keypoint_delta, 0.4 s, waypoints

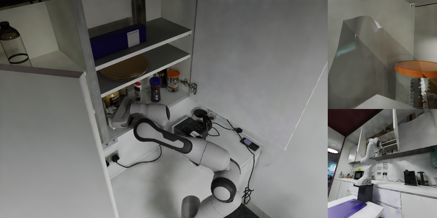R -254 793 925, -97 14 20, 21 0 98, 51. Camera 1584, 0 64 77, 100 0 0

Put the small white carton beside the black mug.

R564478449501501529510502513
